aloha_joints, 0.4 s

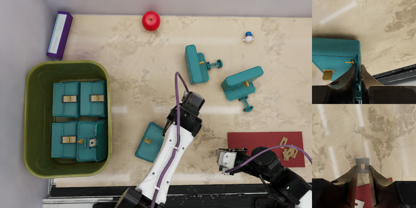R joints 40 76 35 -7 -21 -34, 216 -69 73, 24 67 -71, 97 -20 13, 22. L joints -32 116 89 -65 3 -6, 280 113 72, -6 -3 -100, -44 -90 5, 3. Camera 307 199 870, 12 -4 -99, -1 -100 4
[-0.563, 2.022, 1.560, -1.133, 0.055, -0.105, 0.03, 0.693, 1.332, 0.606, -0.121, -0.366, -0.590, 0.25]

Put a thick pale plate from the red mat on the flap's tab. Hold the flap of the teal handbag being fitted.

[-0.514, 1.975, 1.448, -1.070, 0.118, -0.425, 0.00, 0.737, 1.360, 0.455, 0.529, -0.532, -0.271, 0.00]
